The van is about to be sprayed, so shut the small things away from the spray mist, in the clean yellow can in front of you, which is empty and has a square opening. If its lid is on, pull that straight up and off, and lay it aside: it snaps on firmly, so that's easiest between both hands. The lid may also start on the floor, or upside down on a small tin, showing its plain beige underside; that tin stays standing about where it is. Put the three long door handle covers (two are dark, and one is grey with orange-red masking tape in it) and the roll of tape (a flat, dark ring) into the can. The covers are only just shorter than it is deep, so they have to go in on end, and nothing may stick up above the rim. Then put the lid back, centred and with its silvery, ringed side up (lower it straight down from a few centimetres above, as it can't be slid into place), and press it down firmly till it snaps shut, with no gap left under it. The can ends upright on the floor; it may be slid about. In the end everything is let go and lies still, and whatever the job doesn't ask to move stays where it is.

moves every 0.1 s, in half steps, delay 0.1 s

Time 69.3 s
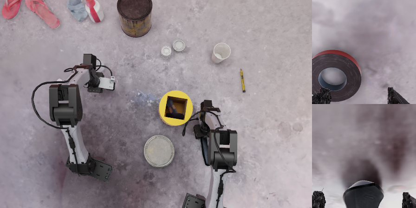C582 R561819248506590458600497508062 L419806320503600499493499400047

R501536461490502501500 L474558522510506511500
R501534461490502501495 L485528524511506507500
R501534461490502501495 L490508525511504507500
R501534461490502501493 L492498524511504507500
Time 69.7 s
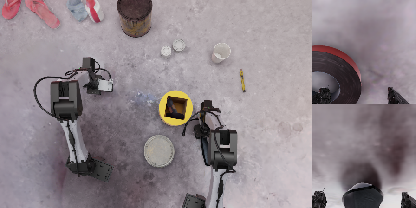C582 R561819248506591458600497508059 L416815320500600500493500400047

R501534461490502501493 L491496522508504506500
R501534461490502501493 L490496519508504506500
R501534461490502501493 L491496516506504506500
R501532466492502501493 L492496513506504504500
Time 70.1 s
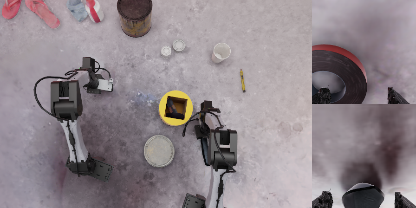C582 R561820246506590457600497508049 L415816322500600502492502400047

R498522477494502500493 L493496511
R498510494498502501493 L496496508
R499508498500500500493 L498496507
R497508499500500500493 L499496504
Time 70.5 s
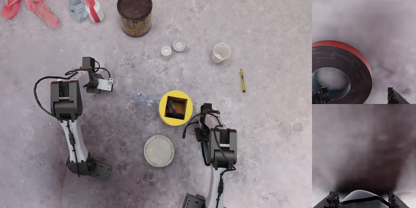C582 R561822243506589454600497508039 L415816323498600504490503401047

R496508499501500502493 L499496504
R496508499501502502493 L501496504
R496506499501502502495 L501496502
R496506499501502502495 L501496502
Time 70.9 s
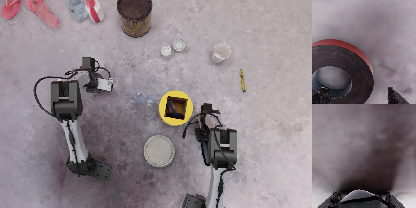C582 R562822243506589454600497508036 L415815323498600504490504401047

R496492499501500502506
R496476499
R496442499
R496408499
R498372505
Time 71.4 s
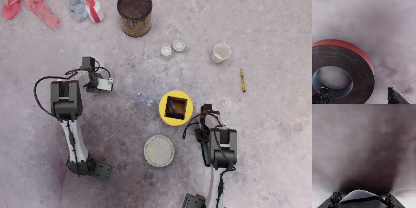C582 R561821241506588453600498508035 L415815323498600504490504401047

R499342522
R499366522
R500406506
R499442492
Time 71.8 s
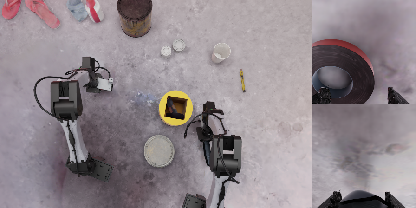C582 R561808244506590457600497507035 L415815323498600504490504401047

R499456490494500500500
R500458494
R499458496
R499460498
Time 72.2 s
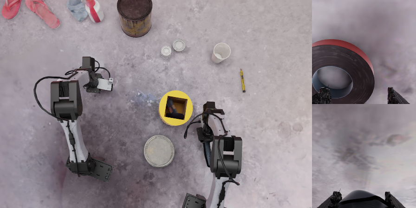C582 R561806243505589454600498507035 L415815323498600504490504401047

R499466504
R499478504
R501492502
hold
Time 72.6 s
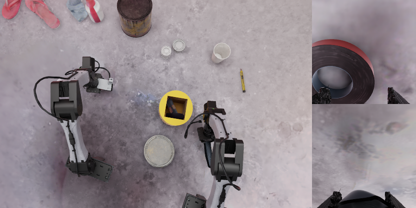C582 R561801243505589454600498507035 L415815323498600504490504401047

hold
R501504502
R501504502
R501504502
R501504502
R501504502
R501504502
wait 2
R503452501518488508500
R506402500535474520500
R496360512550462527500
